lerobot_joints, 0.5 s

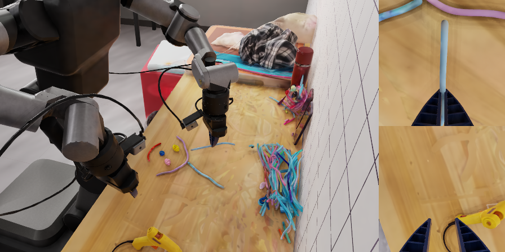R joints -31 -99 51 -118 82 -45 42, 280 -307 162, 10 32 -94, 95 -31 0, 29. L joints -65 29 -67 -66 -115 -75 1, 412 87 46, 0 0 -100, -61 79 0, 3. Camera 614 -822 831, -24 76 -61, 95 30 -1
{"right_j1.pos": -30.5, "right_j2.pos": -98.6, "right_j3.pos": 51.1, "right_j4.pos": -118.4, "right_j5.pos": 81.9, "right_j6.pos": -44.6, "right_j7.pos": 42.5, "right_grip.pos": 28, "left_j1.pos": -64.8, "left_j2.pos": 28.8, "left_j3.pos": -67.4, "left_j4.pos": -66.3, "left_j5.pos": -115.3, "left_j6.pos": -74.5, "left_j7.pos": 1.2, "left_grip.pos": 3}

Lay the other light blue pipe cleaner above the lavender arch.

{"right_j1.pos": -30.5, "right_j2.pos": -98.6, "right_j3.pos": 51.1, "right_j4.pos": -118.4, "right_j5.pos": 81.9, "right_j6.pos": -44.6, "right_j7.pos": 42.5, "right_grip.pos": 28, "left_j1.pos": -64.1, "left_j2.pos": 23.1, "left_j3.pos": -68.8, "left_j4.pos": -57.6, "left_j5.pos": -116.5, "left_j6.pos": -70.2, "left_j7.pos": 4.4, "left_grip.pos": 0}
